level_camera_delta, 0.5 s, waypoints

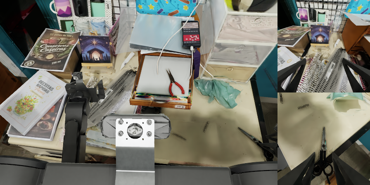R 487 796 240, -43 79 44, 71 0 70, 45. L -235 656 456, 3 36 93, 100 -3 -2, 99. Camera 841, -4 85 52, 100 4 0

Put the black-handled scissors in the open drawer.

R492518504500503500501
